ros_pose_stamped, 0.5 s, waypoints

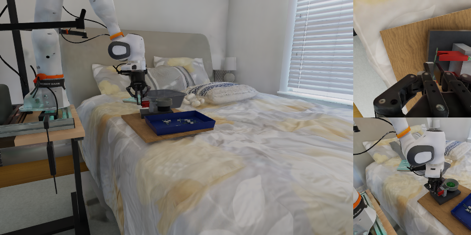R 419 -100 108, 2 -2 -100, 99 -15 2, 16. Camera 164 -1309 344, 35 90 -25, 93 -36 0
pose: {position: {x: 0.4188, y: -0.1001, z: 0.1079}, orientation: {x: 0.759, y: 0.651, z: -0.001, w: 0.014}}
gripper: {position: 0.0159}

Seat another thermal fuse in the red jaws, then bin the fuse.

pose: {position: {x: 0.4303, y: -0.1026, z: 0.1076}, orientation: {x: 0.758, y: 0.652, z: -0.001, w: 0.014}}
gripper: {position: 0.0000}
